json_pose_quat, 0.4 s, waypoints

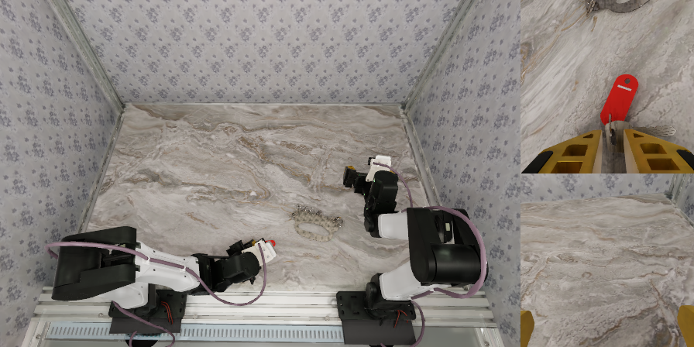R 382 -330 89, 92 -12 -38, -13 -99 1, 93. L 147 13 29, 61 -47 -64, -78 -52 -36, 12. Camera -118 -2 871, 53 1 -85, 1 -100 0
{"right": {"position": [0.382, -0.330, 0.089], "rotation": [0.041, 0.830, -0.052, 0.554], "gripper": 0.093}, "left": {"position": [0.147, 0.013, 0.029], "rotation": [0.039, 0.761, -0.488, 0.425], "gripper": 0.012}}

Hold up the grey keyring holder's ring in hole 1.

{"right": {"position": [0.382, -0.330, 0.090], "rotation": [0.041, 0.829, -0.052, 0.555]}, "left": {"position": [0.151, 0.013, 0.022], "rotation": [0.076, 0.756, -0.485, 0.433], "gripper": 0.011}}
